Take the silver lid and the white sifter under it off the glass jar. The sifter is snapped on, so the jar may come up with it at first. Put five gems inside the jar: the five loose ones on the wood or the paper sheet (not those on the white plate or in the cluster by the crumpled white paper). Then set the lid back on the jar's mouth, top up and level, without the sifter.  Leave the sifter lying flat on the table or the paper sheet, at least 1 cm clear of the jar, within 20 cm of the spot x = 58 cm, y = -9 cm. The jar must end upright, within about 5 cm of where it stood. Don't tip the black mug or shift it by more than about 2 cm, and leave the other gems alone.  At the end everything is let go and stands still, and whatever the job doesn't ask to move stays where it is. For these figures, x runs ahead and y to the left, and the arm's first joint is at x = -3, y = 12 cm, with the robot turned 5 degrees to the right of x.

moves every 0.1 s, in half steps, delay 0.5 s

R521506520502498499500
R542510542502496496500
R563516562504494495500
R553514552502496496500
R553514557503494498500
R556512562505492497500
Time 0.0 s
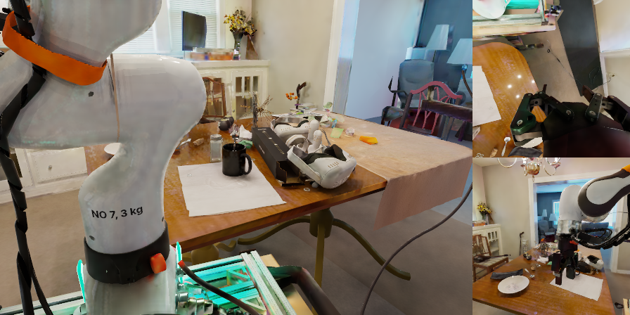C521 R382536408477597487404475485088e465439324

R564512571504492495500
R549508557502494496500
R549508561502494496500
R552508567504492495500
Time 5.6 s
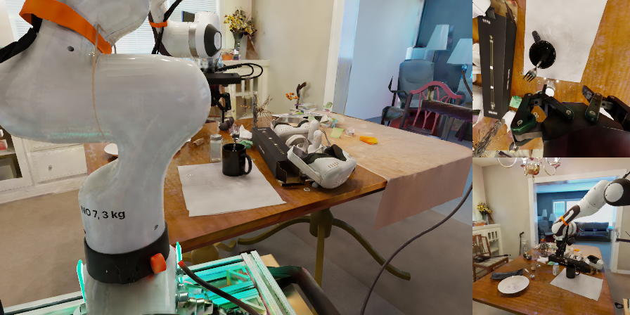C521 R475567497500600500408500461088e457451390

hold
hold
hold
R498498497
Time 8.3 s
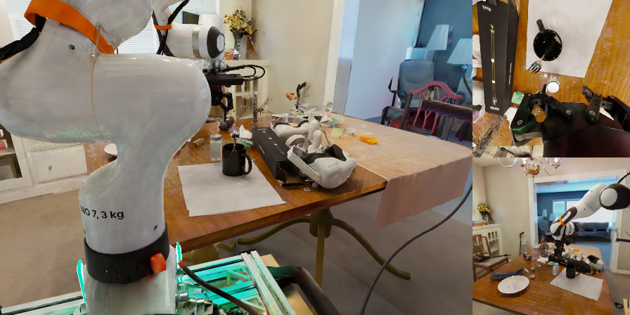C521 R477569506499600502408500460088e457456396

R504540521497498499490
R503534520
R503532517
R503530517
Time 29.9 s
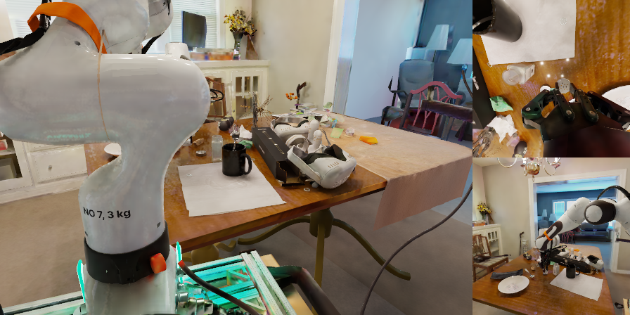C521 R449591516504600502401504484033e446471408

R495546519
R495544519
R494538520
R494538520
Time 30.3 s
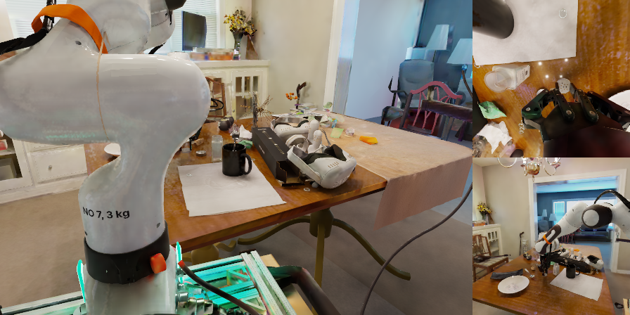C521 R449597517502600501401502484033e446475411

R495538519
R494536518
R496532516
R494528518
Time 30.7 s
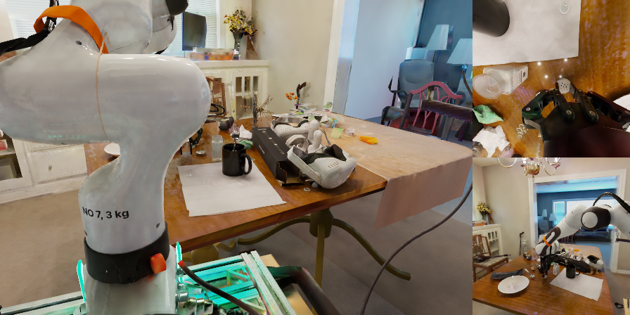C521 R449600517501600501401502484033e447477412

R494524518
R494524518
R496524516
R498522515
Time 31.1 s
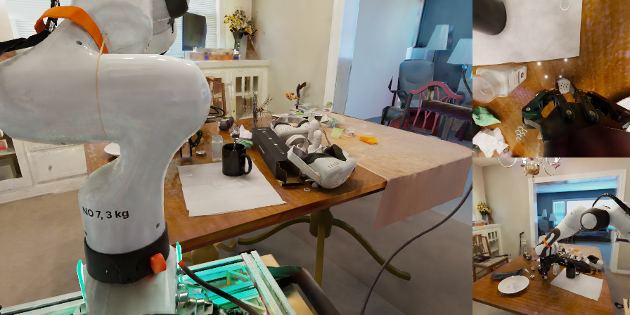C521 R449602517501600501401502484033e447478413

R500516512
R502506508
R502498503
hold
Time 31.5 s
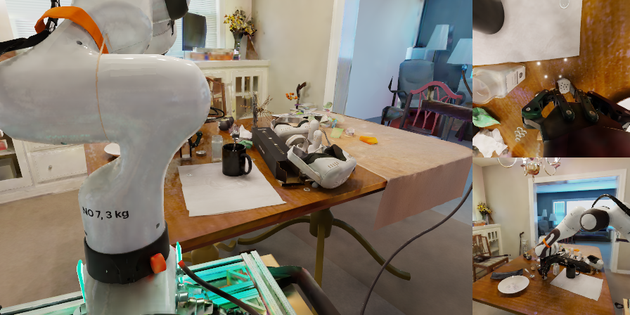C521 R448603518500600501401501485033e446479414

R501498495
R502498492
R500498493
R500498493
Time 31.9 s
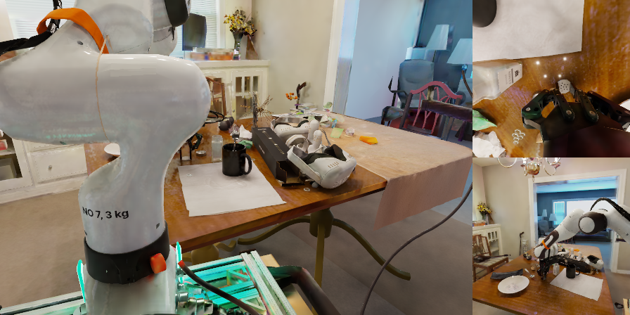C521 R448606520500600502401500485033e446482415

R500498496
R500498496
R498498497
R498498497
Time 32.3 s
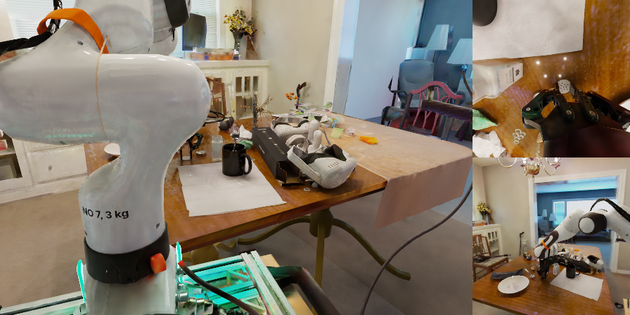C521 R448606520500600502401500485033e446482415

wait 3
R499498498500500500516
R499498498500500500516
R499498498500500500516
R499498498500500500508
hold
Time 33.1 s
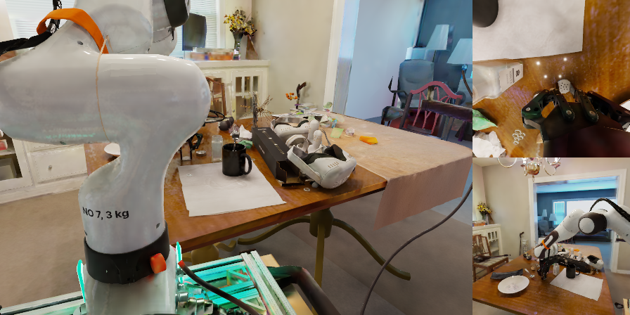C521 R448606520500600501401500485033e446482415

hold
hold
hold
hold
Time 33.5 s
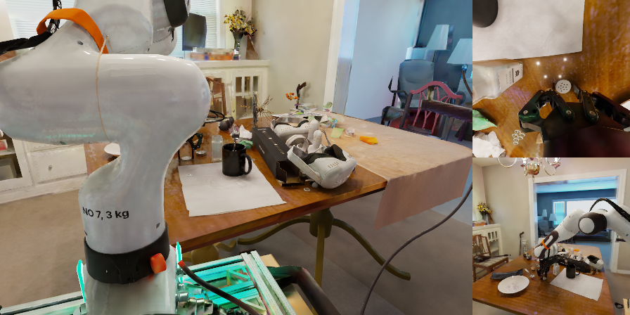C521 R448606519500600501401500485049e446482415

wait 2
R507466477500510500500
R513434452500518500500
R517432424501530502495
R516442404501538502495
R514462400501538502500
R515482397503536501500
R515496397503536501500
R516500395503536498500
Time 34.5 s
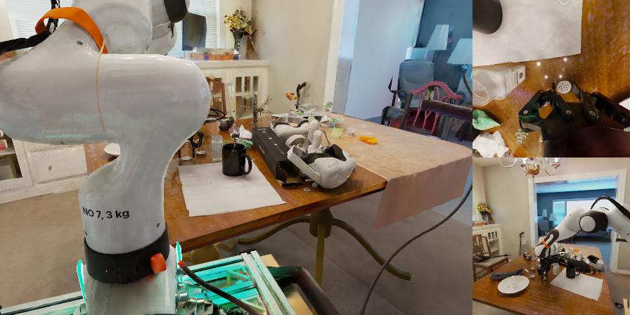C521 R450601516500600501400500490048e446477412

R512498420503528498500
R511496421504530500494
R510496424504532500494
R513496424506534499500
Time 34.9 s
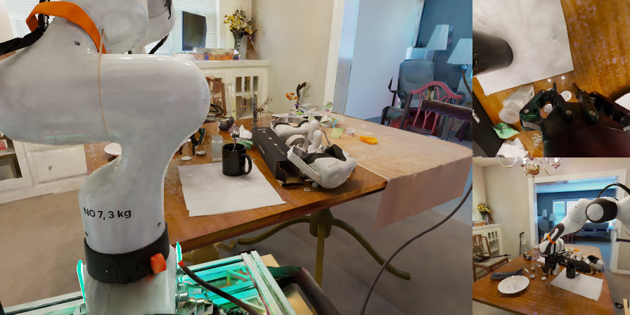C521 R453597503500600499400500508044e446466405

R508494444506526499500
R505502455507522500500
R504508467507518500500
R503514475504516500500
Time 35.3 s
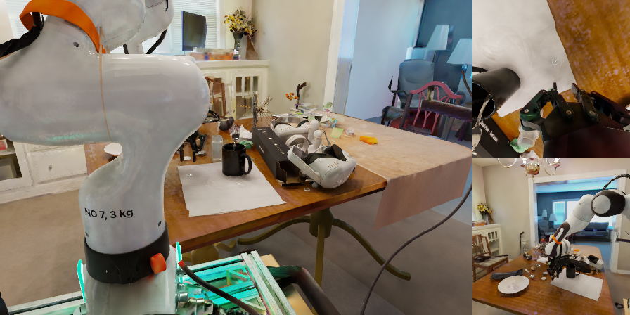C521 R455598490500600498402500522038e446460399

R504516479504514500500
R502514487506512499500
R500510493506510499500
R500508496506508499500
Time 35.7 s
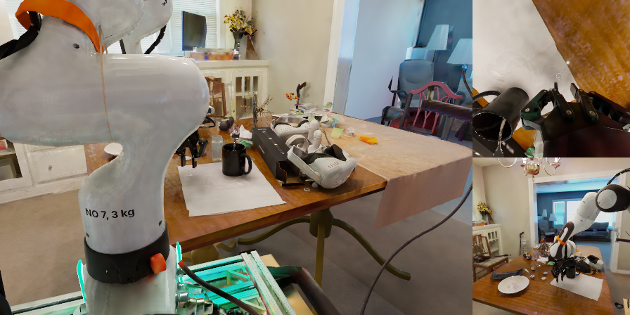C521 R457599481500600499405500532038e446457395

R498508501506506499500
R497512507506506499500
R496512509506504499500
R496508512506504499500
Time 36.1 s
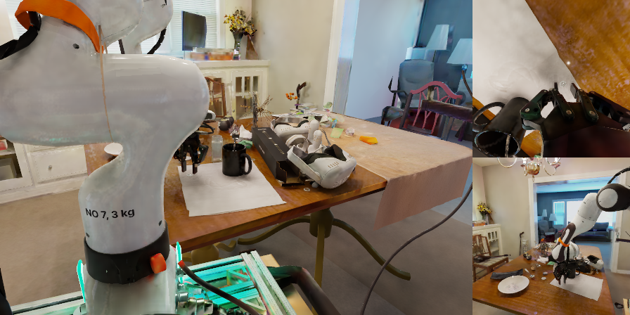C521 R458602477500600499407500537038e446456395

R495508515504504500500
R495506515504504500500
R495506515
R495506515
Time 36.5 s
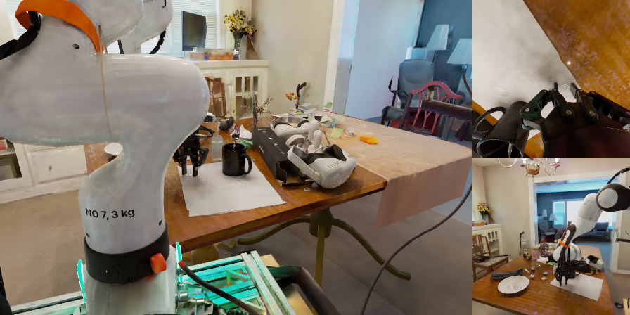C521 R459604475500600499408500538038e446456395

R495506515
R497506511
R501506509
R504504507
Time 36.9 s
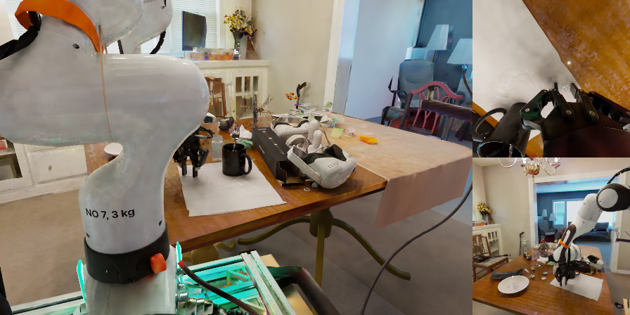C521 R459604475500600499408500539038e446456395

R503502505
R501500506
R501498506
R500498504
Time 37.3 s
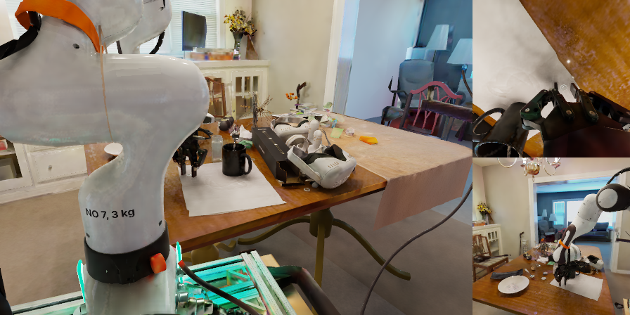C521 R458604476500600501408500540038e446457395

hold
hold
hold
hold
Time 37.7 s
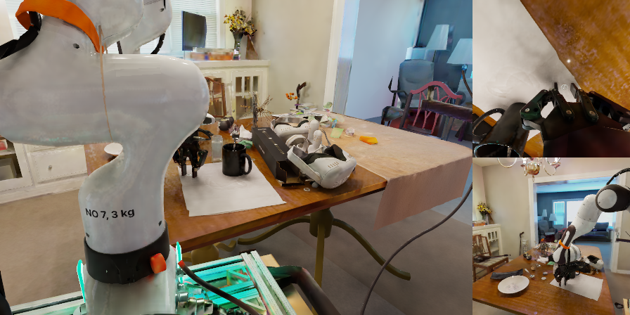C521 R458605477500600501408500540038e446457396

hold
R499500498500498500463
R499500498500498500463
R499500498500498500466
R501500497500500500475
R501500497500500500484
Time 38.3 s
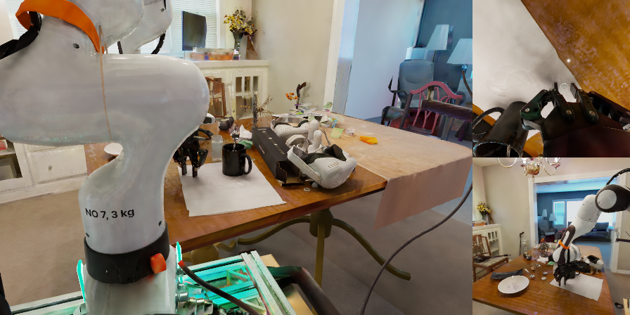C521 R458605477500600501408500540038e446457396

R501500497500500500485
R501500497500500500485
R501500497500500500485
hold
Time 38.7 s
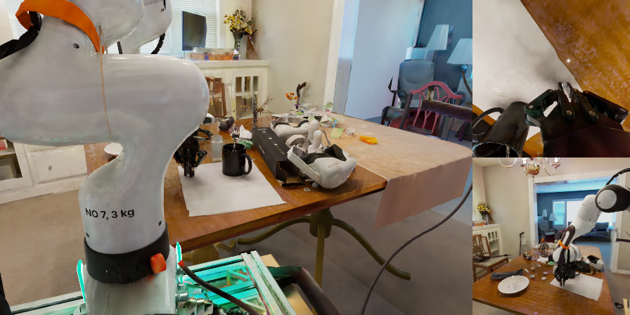C521 R458605477500600501408500540015e446457396

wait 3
R508460509
R515422521
R531394547
R539374568
R548376583
R552388590
R558402596
R560412599
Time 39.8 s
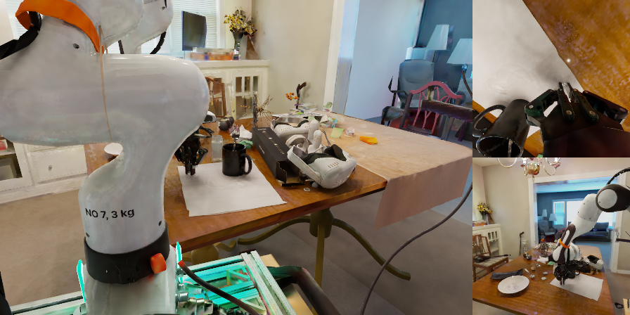C521 R460600480500600501408500540015e447456395

R559432597498496497490
R553452592497496495490
R547470581497496495490
R535486565497496495490
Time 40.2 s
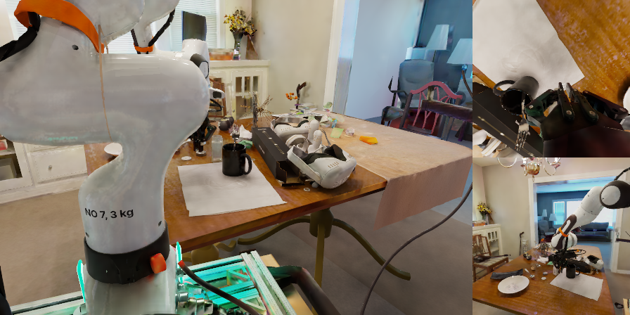C521 R467582492499600502409498541015e450454393

R525508553497494495490
R516524542497496495490
R511532533496496498490
R508532528
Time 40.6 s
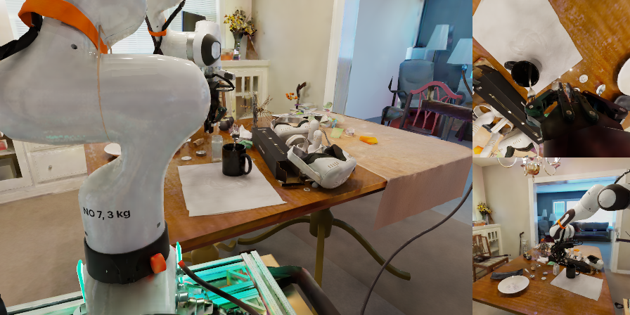C521 R474571503498600503409497542015e453456396

R505526527
R504520526
R501516525
R500514523
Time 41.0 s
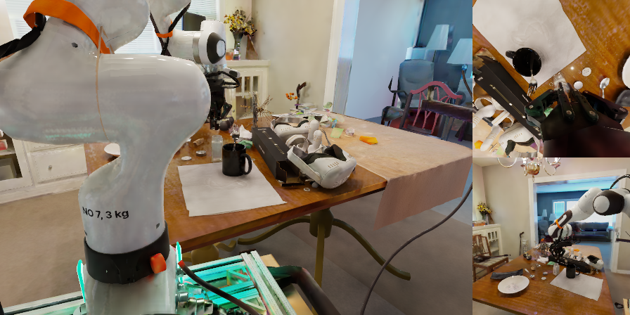C521 R478573509500600502409499541015e453460400

R500514523
R498510520
R497506518
R496502516
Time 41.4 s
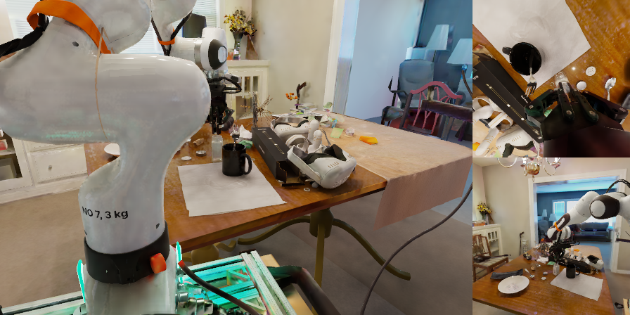C521 R479577510501600501409500541015e453464403

R495498515
R494498513
R496498512
R496500509
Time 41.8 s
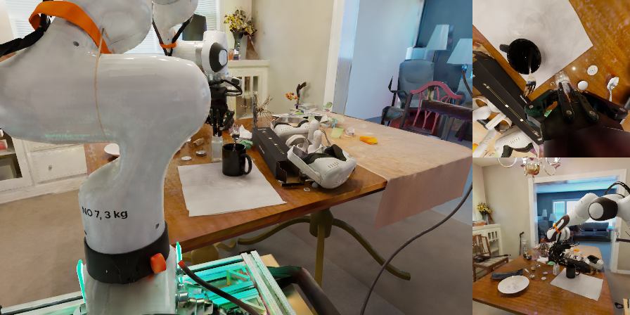C521 R480579511501600500409501541015e454465405

R500500507
R500502504
hold
hold
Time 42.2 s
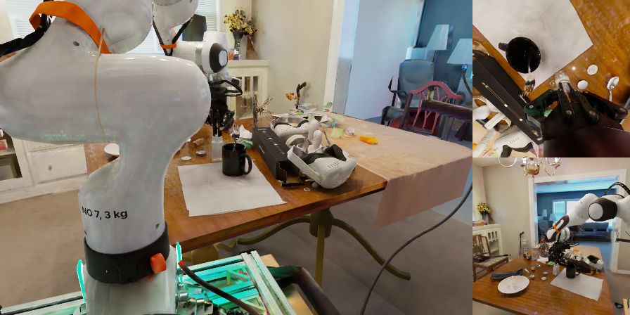C521 R480579512500600501408500540015e454466405

hold
hold
hold
hold
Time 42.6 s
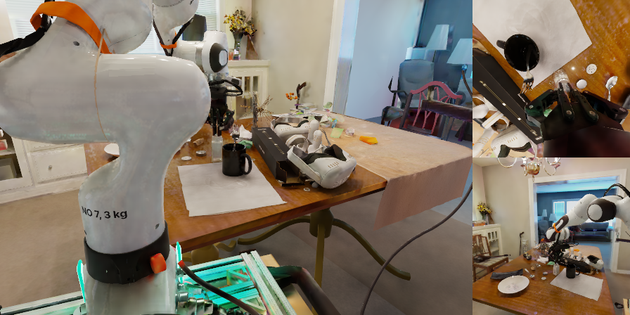C521 R480579513500600501408500540015e454467406

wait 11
R499498498500500500522
R499498498500500500522
R499498498500500500522
R499498498500500500513
R499498498500500500505
hold
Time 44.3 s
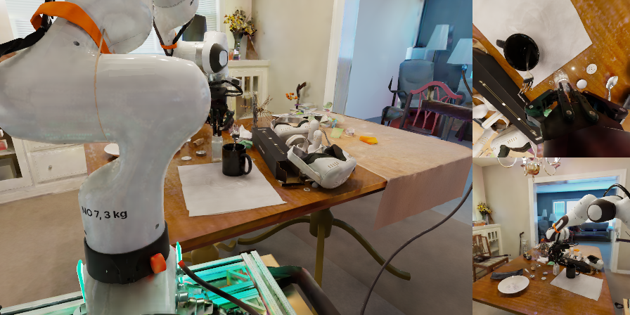C521 R479579514500600501408500540015e454467406

hold
hold
hold
hold
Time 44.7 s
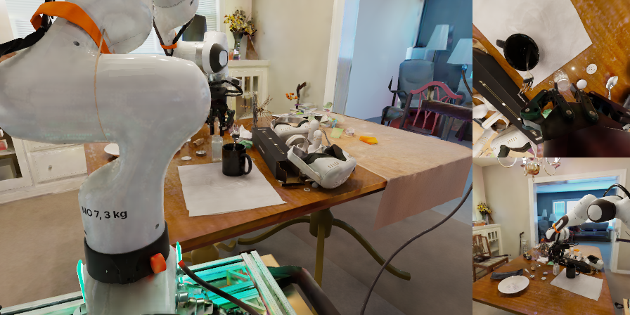C521 R479579514500600501408500540037e454467406

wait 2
R500452496
R501406495
R519374477503502498500
R541358459506504494500
R558398437508510490500
R565446418508514490500
R565488407510518489500
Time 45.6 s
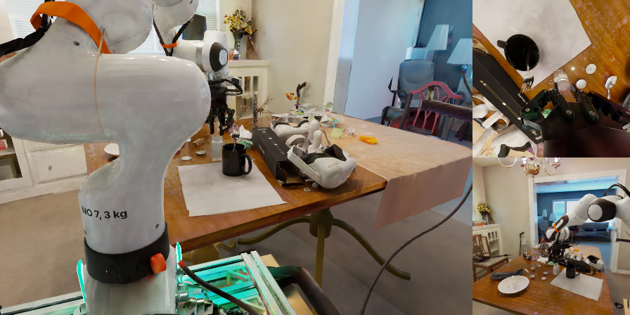C521 R479576513499600501408499539037e454464404

R548510429510514489500
R546520433510514489500
R547522434512514488500
R555520429513514487500
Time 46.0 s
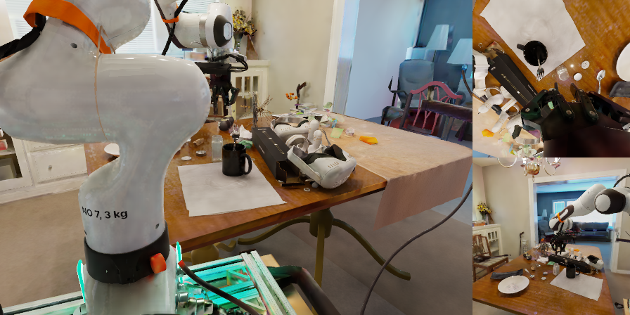C521 R486557508500600504409499541037e456456396

R545514440513512490500
R546512437513512490500
R548510436514512492500
R556512431515514491500
